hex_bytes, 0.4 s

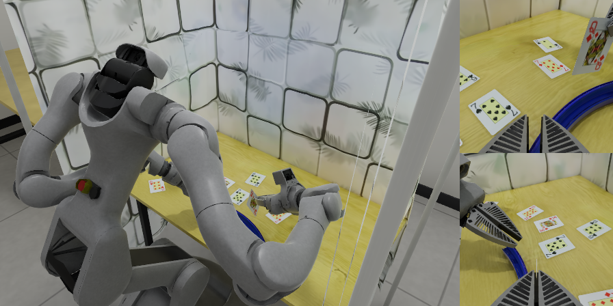R 97 795 881, -46 59 66, 85 8 52, 1. L -29 868 977, 79 60 9, 11 0 -99, 14. Camera 945, 0 56 83, 100 0 0

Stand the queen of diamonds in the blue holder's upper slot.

7657AE7F17E47D6776FFF7FA7F680781380880BFF9
